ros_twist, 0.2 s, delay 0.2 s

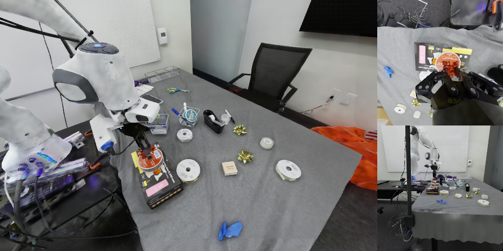R 334 -301 139, 0 -1 -100, 0 100 -1, 32. Camera 307 -655 536, 40 62 -67, 81 -58 -6

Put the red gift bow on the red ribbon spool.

twist: {linear: {x: -0.001, y: -0.001, z: -0.031}, angular: {x: 0.00, y: 0.00, z: 0.00}}
gripper: {position: 0.032}
